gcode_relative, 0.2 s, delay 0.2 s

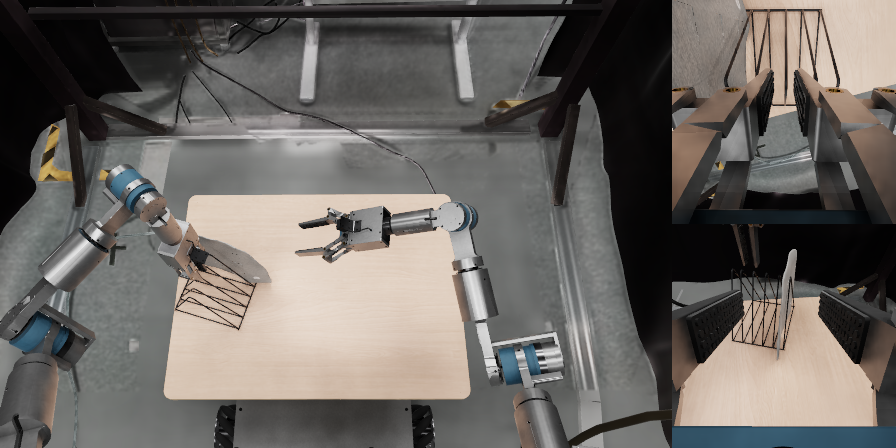R 549 36 306, 8 86 -50, 100 -9 0, 61. L 501 290 218, 1 0 -100, -96 29 -1, 17. Camera 71 -50 1419, 42 1 -91, 0 -100 -1

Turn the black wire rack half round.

T1 G91 G1 X0.0 Y0.0 Z0.0 A0.0 B0.0 C0.0 S62.2
T2 G91 G1 X0.1 Y0.6 Z-6.6
